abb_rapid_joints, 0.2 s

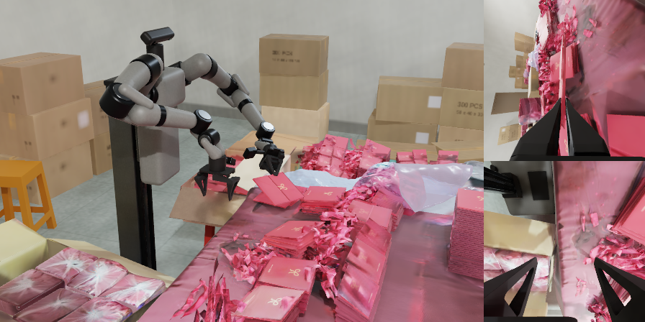R joints -53 74 -75 -141 -7 59 -56, 300 -187 160, -1 -2 -100, 100 -2 -1, 89. L joints -26 64 -54 -110 -33 -24 -2, 411 81 148, 42 -81 -41, -46 20 -86, 7. Camera 945 -1637 856, -34 88 -34, 93 36 0
T_ROB_R: MoveAbsJ [-53.0,74.1,-75.2,-141.2,-6.8,59.0,-56.5], vmax, fine, tool0;
T_ROB_R: g_MoveTo 89.3;
T_ROB_L: MoveAbsJ [-25.6,64.2,-53.6,-110.0,-33.3,-23.6,-2.1], vmax, fine, tool0;
T_ROB_L: g_MoveTo 7.0;

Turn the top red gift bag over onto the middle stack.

T_ROB_L: MoveAbsJ [-25.8,63.8,-52.9,-110.3,-33.1,-23.6,-1.7], vmax, fine, tool0;
T_ROB_L: g_MoveTo 0.0;
